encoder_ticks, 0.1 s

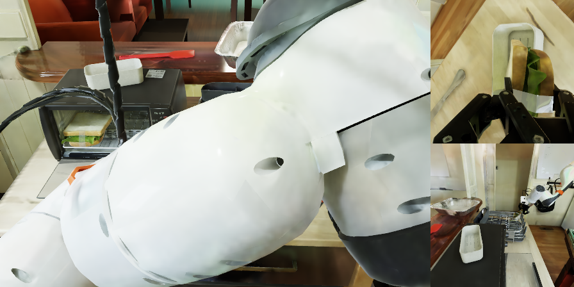R joints -88 48 64 -131 -116 139 -7, 550 -235 97, 42 -38 -82, -79 29 -54, 38. Camera -154 -254 713, 72 35 -60, 43 -90 -2
1043,2590,2778,562,723,3625,1972,38

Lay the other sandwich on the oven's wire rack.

1001,2550,2818,539,766,3638,1952,0
